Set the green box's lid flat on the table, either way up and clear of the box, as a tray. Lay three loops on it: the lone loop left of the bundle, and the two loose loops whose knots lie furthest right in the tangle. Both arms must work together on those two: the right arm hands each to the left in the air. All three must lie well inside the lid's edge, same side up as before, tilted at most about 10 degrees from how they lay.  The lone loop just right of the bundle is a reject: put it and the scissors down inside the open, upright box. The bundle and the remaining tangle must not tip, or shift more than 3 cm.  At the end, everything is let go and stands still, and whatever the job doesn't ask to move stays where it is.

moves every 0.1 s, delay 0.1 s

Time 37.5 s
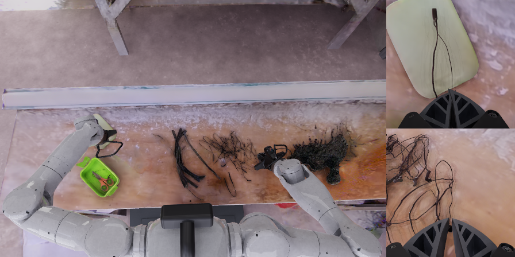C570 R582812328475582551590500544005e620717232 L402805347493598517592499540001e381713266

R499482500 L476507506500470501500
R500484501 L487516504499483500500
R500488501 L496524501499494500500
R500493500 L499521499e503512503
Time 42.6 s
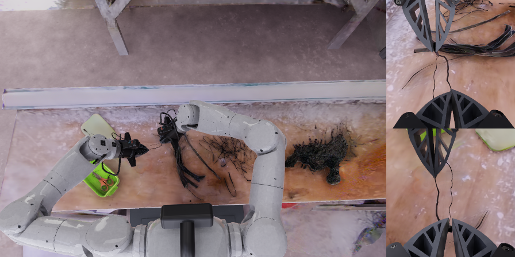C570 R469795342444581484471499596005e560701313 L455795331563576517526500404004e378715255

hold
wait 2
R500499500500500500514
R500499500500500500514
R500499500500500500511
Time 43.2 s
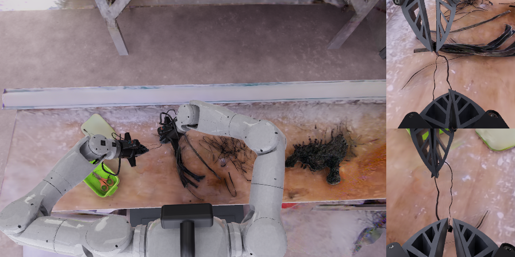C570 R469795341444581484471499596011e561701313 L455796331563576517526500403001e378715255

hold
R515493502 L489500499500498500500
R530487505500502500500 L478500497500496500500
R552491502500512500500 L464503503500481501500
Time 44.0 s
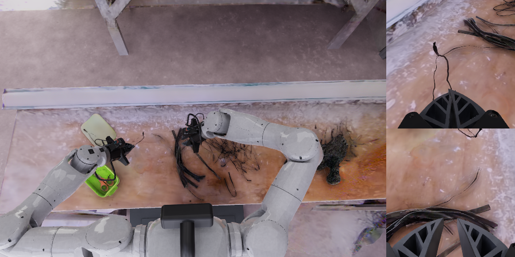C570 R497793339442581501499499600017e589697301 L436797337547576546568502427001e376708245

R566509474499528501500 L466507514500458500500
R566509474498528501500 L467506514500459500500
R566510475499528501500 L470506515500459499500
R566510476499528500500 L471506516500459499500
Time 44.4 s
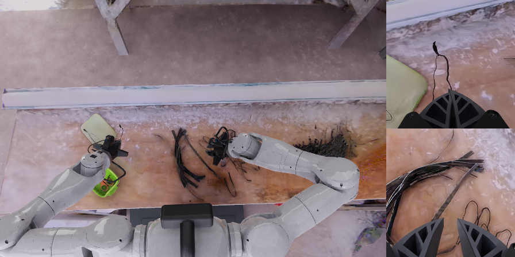C570 R524797331447581523538499592017e612702277 L419799344510576565598503482001e376709245

R566510475499528500500 L472506517500459499500
R565509477499528501500 L472505519500460500500e512539529
R566510476499529501500 L473503521501461500500e517544531
R566510477500529501500 L479509514500466498500
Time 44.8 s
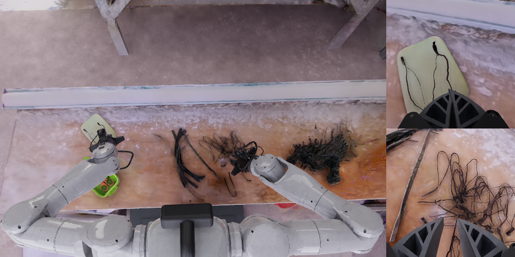C570 R551801322460582541571499571017e621710244 L405801351470575559591504542001e379720255

R565511476500529501500 L483511511500471498500
R558511482500525500500 L489509511501481499500
R550512486499521500500 L495510509501489500500
R531513495499514500500 L497506504500495500500
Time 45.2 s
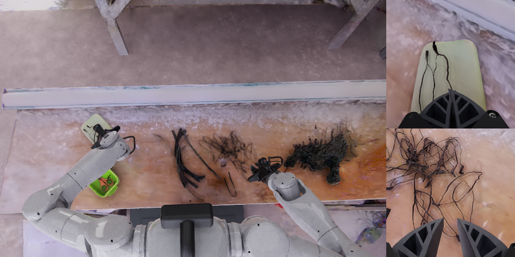C570 R576806314477582553591500541017e617714218 L398805355452575545570503571001e385731264

R516514501500508500500 L500501503
R504509502 L500498502
R502504500 L500498502
L501498502
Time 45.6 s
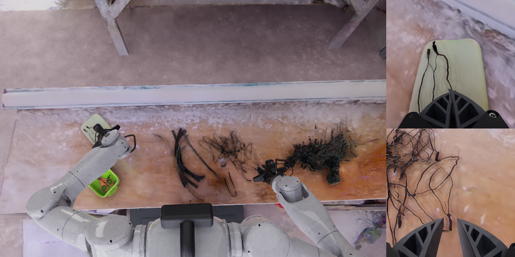C570 R582810314482582555595500531017e616715215 L397807355450575543568503573001e386732266

L501498502
L501498502
hold
hold
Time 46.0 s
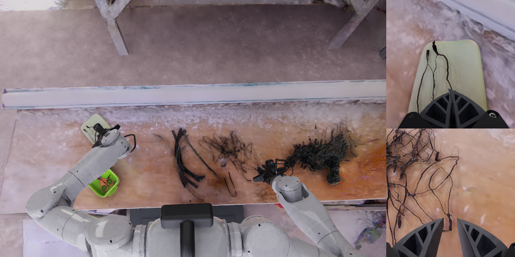C570 R582810314482582555595500531017e616716216 L397806356450575543568503573001e386732266

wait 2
R498505503 L500504500500500499500
R497510506 L500509500501501498500
R497512506 L500512499
R498512506 L498513497499500499500
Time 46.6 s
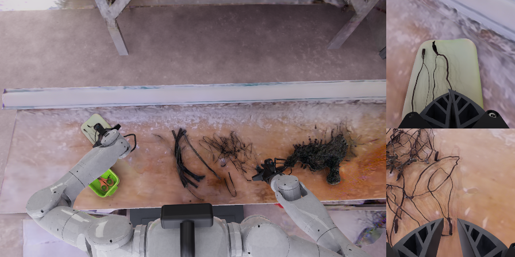C570 R581812315482582555595500531017e617716219 L398808357452576545569500573001e386733266

R498509505 L499510498
R499506504 L500508498
R499503502 L500506498
L500504498
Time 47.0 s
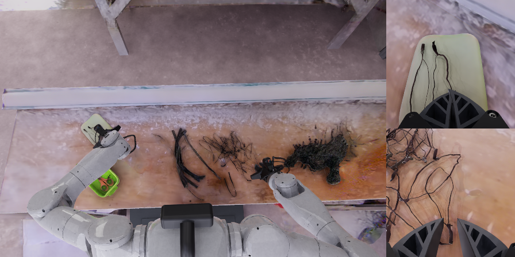C570 R581815317482582555595500531017e619716223 L397811356453576544569500573001e387733266

R500501500500499500483 L499502498500500500514
R500501500500499500483 L500502498500500500511
R500500499500500500493 L499501498500500500507
R500500499500500500495
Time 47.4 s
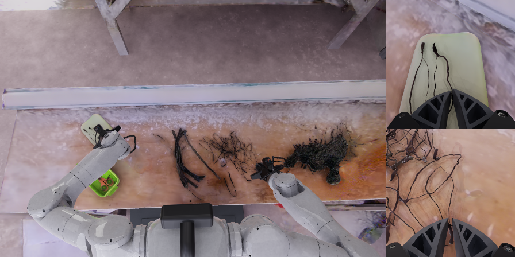C570 R581816317482582555595500531006e619716224 L397811356453576544569500573012e387733266

R500498499500500500495 L500498499
R500495500500500500495 L500495500
R500489500 L500489500
R499485500 L499483501
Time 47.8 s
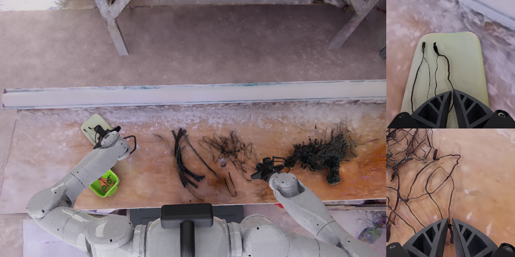C570 R581814317482582554595500531006e618716223 L398810356453577544569500573012e386733265

R499482501 L499481502
R499481501 L499482502
R500484501 L499488501
R500487501 L500494501
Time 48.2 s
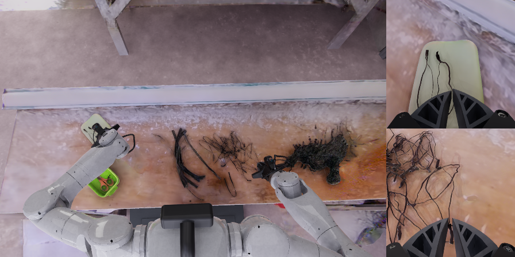C570 R581808317482582554595500531006e617716218 L398804356453577544569500573012e385731265

R500493501
R500497500 Le499495503
Le499495503
L499497502
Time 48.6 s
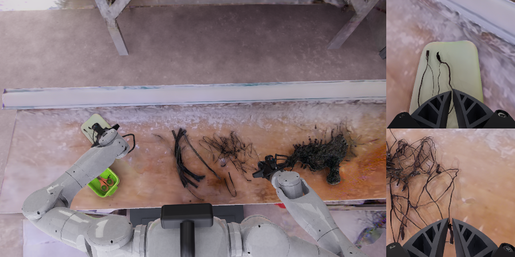C570 R581806317482582555595500531006e616716217 L398804355453577544568500573012e385730265

hold
hold
hold
hold
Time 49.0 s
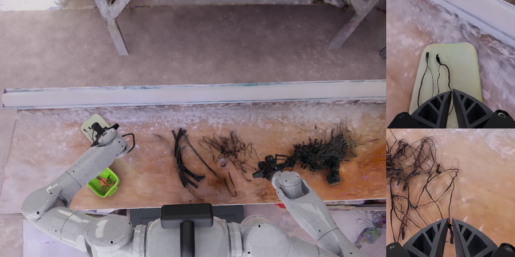C570 R581806317482582555595500531006e616716217 L397803356453576544569500573012e385729265

hold
hold
R488497504500495500495 L505497498500507500500
R476494507500490500495 L511494495500513500500
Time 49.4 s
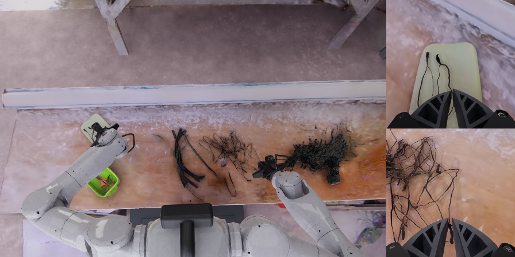C570 R580805317481582554595500532006e617716218 L398803356454576545570500571012e384728264

R455492514500481500495 L517492489500522500500
R441494517500475500495 L523493485500530500500
R433494519500471500495 L524493481499534501500
R433495518500471500495 L526493479499536501500
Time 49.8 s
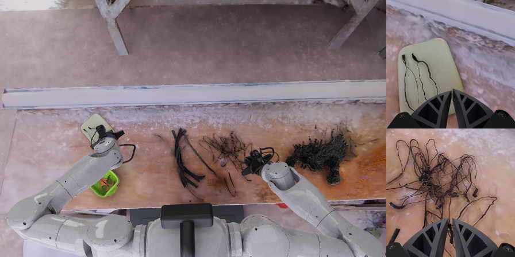C570 R561803322467582547582501557006e620712235 L408799353474576560591498541012e379721256

R434495519500471499495 L526493479500536501500
R434496519500471499495 L525494479500536501500
R434495520501471499495 L526494479499537501500
R434495519501471500495 L526493480500537501500
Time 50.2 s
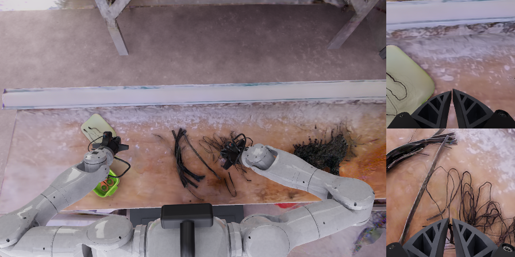C570 R534800330450582530553501585006e616703269 L421796346510576565599498487012e376709245

R434495520501471500495 L526493482500536501505
R434495521501472500495 L525493483500536502505
R433495521501472500495 L526490485501536501500
R433495521501472500495 L526491486501536500500
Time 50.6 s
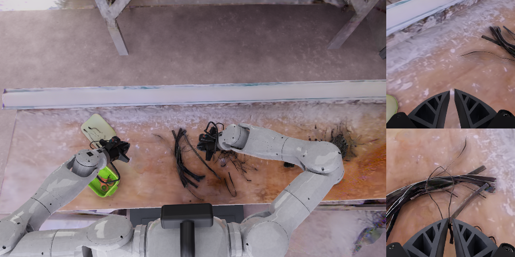C570 R507798336442581507515502599006e597699295 L434793337542576550577499437016e375705242

R433495521501473500495 L527492488501534500500
R433495520501475500495 L527493489501533500500
R440496512502482500495 L525495492501527500500
R447497506502488500495 L523498496501522500500
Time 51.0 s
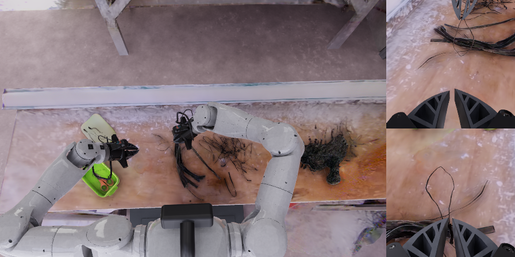C570 R482796343443581486479502598006e572701310 L445790330560576524538499407016e376710247

R463499498500493500495 L520503499501514499500e505523514
R473499497 L516507503501506499500e505521509
R488500498 L508510498
R495500500 L503507497
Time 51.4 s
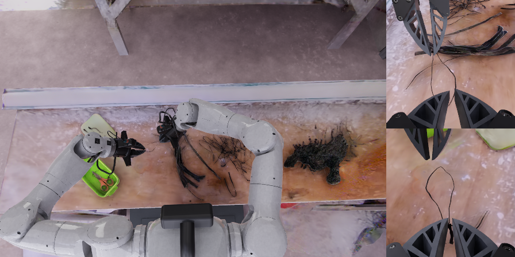C570 R468796342445581482470501595006e559704313 L452791330564575514521500402016e378717252

hold
hold
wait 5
L503505500500501499500
L507509500499501498500
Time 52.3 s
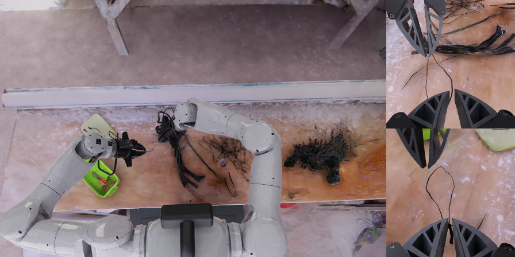C570 R467796343445581482470501595006e558704313 L453792330564575514521500402016e378718253

L509512500
L509512500
L507509500
L505506499
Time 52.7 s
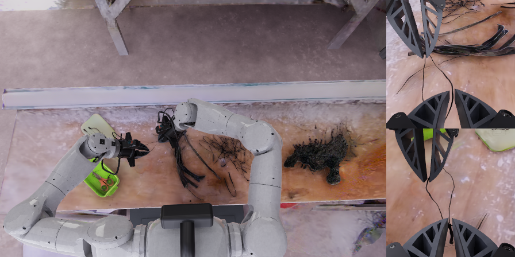C570 R467796343445581482470501595006e558704313 L456796330566574513520499402016e379721254

L503503500
L501502500
L500501500499500500484
L500501500499500500484
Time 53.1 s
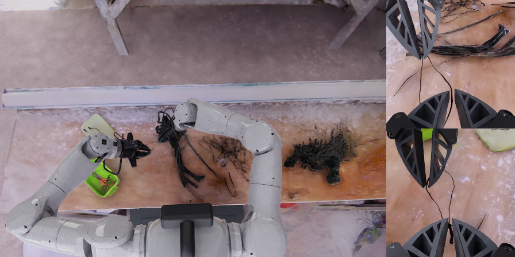C570 R467796343444581482470501595006e558704313 L457798330566574512520498402011e379722255

L501501499499500500495
L500500500
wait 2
R500499500500500500514
R499499500500500500513
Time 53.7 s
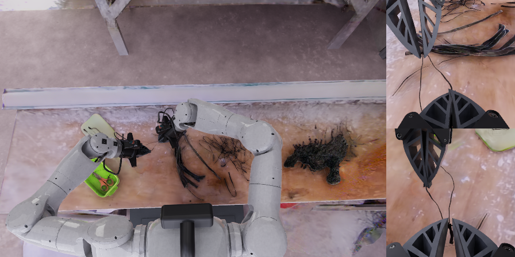C570 R468796342445581482470501595007e558704313 L457798330566575512520498402001e379722255

R500499500500500500510
hold
R508495502 L490500499500499500500
R517490505 L479500498500497500500
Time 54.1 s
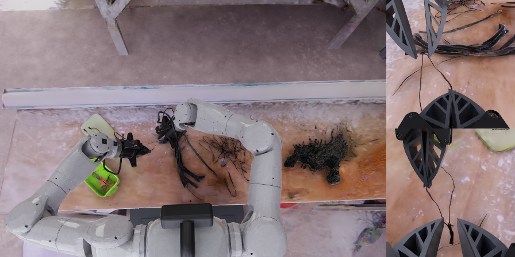C570 R468796342445581482470501595017e560703313 L456798330566574512520498402001e379722255

R535484506501506501508 L464504507500482501500
R549481503501511500507 L457506517500469501500
R560482496499517500517 L456508520498463501500
R562483490499522500513 L460509523498460501500
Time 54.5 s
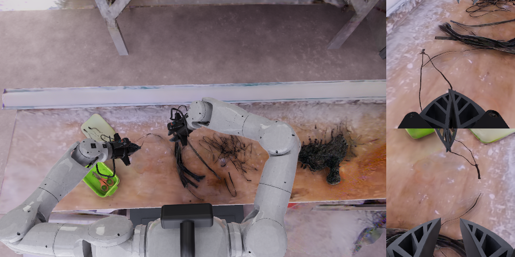C570 R482789344443581489481500598026e574699309 L443798336559574532550498413001e377716249

R562485485499524500520 L463508524499459501500
R559485483500525501514 L464508523499459501500
R550488484500521501516 L465508523498459501500
R541491485499517501510 L467507524499459500500
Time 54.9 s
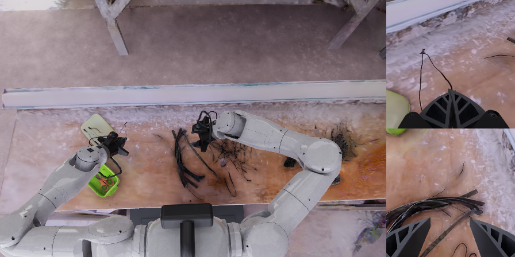C570 R506783340442581509515500599049e599695293 L426801348529575559591498458001e376714246

R527493491499512501508 L469506526499460500500
R518496494499508500500 L470507526499460500500e514548515
R508498496500504500500 L471504529500460500500e521556519
R503499498 L472510524500460498500
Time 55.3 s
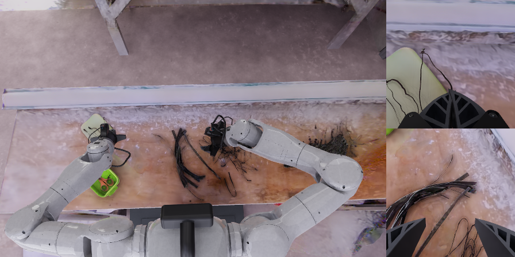C570 R517781337444581517530501595059e609697282 L410803359488576564598501517001e380726252

L477510522500466499500
L481505522501471499500
L489507516501481499500
L495510511500489499500
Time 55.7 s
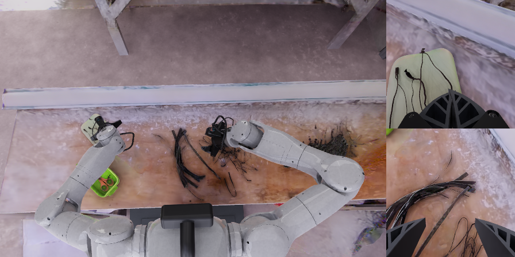C570 R517781337444581518531500595059e610697281 L399807367461576552580500560001e390742262

L497507504500495500500
L499502502
hold
hold
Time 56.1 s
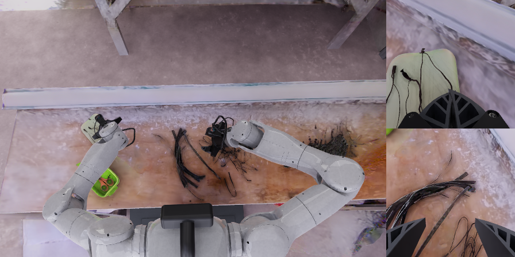C570 R517781337444581518531501595059e610697281 L398809368458576549576500565001e394745265

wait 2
L501504499501501500500
L501508499502501500500
L500512497
L500513497501501500500
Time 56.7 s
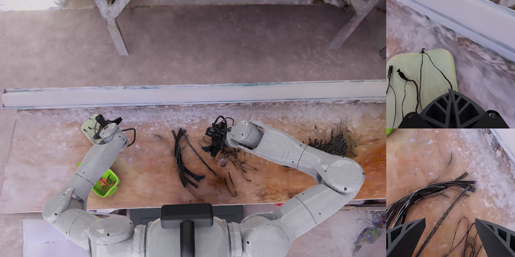C570 R517781337444581517531501595059e610697281 L399810369458575552577498564001e394745264

L501510498
L500509496
L499504498
L500503498
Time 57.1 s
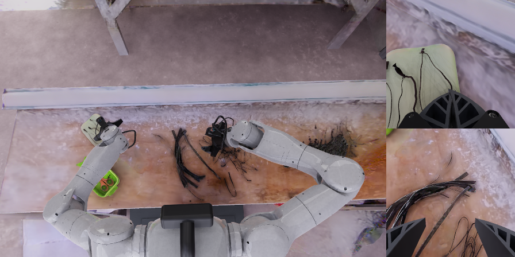C570 R517781337444581517531501595059e610697281 L399813369459574553577498564001e394746263

L500502499500500500514
L500502499500500500511
L500502498499499500507
hold
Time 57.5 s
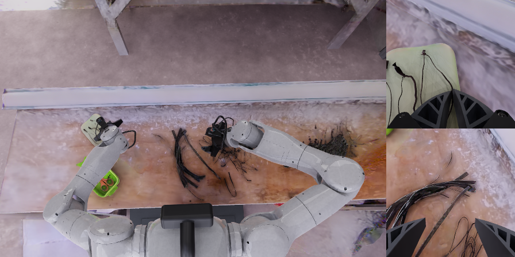C570 R517781337444581517531501595059e610697281 L399813368459574553577498564012e394746263

hold
hold
hold
L500491500
L500482500
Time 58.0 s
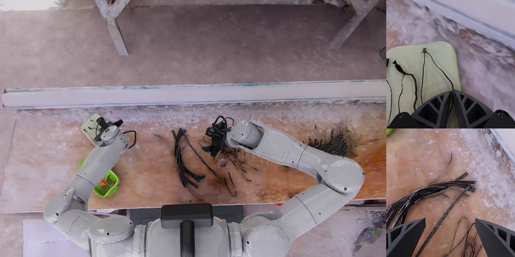C570 R517781337444581517531501595059e610697281 L399814368459575552577498564012e394746263

L504467498501501500514
L507457494501500500514
L509459492501500500522
L511465492501501500515
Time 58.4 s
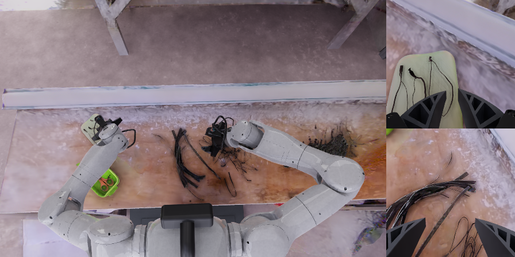C570 R517781337444581517531501595059e610697281 L401801365459575551577498564028e391743262

L508477492501501500514
L506483495501500500507
L502492497
L501497500
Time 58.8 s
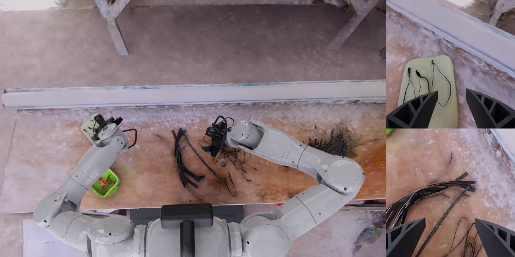C570 R517781337444581517531501595059e610697281 L404793363459575552577498564044e389741262

hold
hold
hold
hold
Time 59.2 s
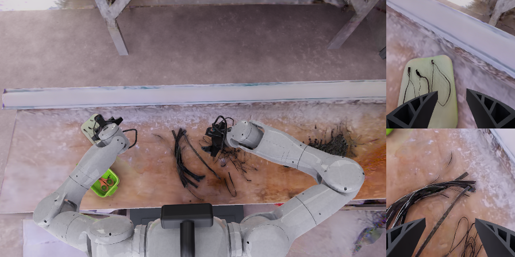C570 R517781337444581517531501595059e610697281 L404793363459575552577498564045e389741262

hold
hold
hold
hold
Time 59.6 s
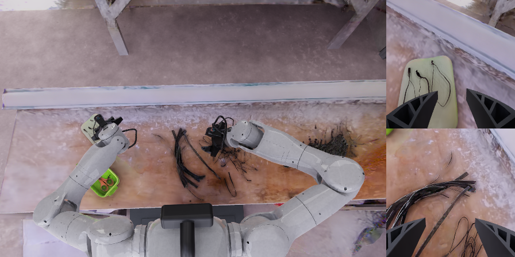C570 R517781337444581517531501595059e610697281 L404793363459575552577498564045e389740262

hold
hold
hold
hold
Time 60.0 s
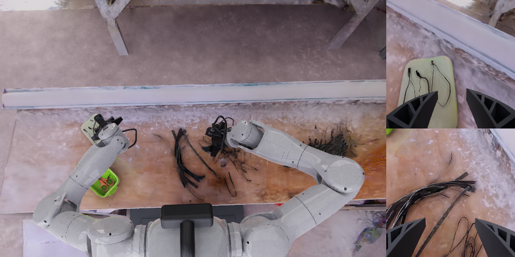C570 R517781337444581517531501595059e610697281 L404793363459575552577498564045e389740262

done
